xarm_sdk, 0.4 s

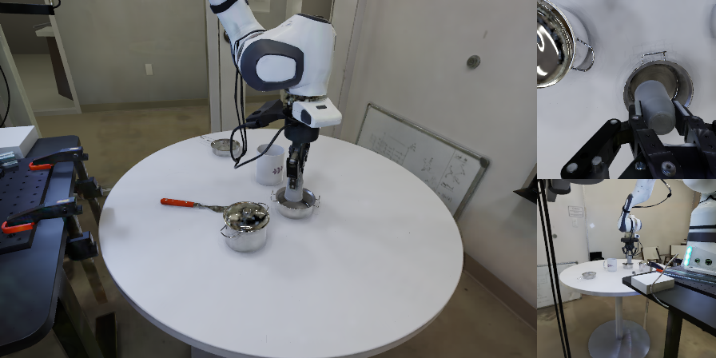R 653 -91 93, 1 0 -100, 68 73 1, 38. Camera 333 -599 458, 37 77 -52, 91 -41 6
arm.set_servo_cartesian([653.1, -90.7, 92.9, 179.6, 0.1, 137.0])
arm.set_gripper_position(365)

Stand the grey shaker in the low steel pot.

arm.set_servo_cartesian([659.7, -82.1, 67.4, 179.9, 0.0, 136.0])
arm.set_gripper_position(1)
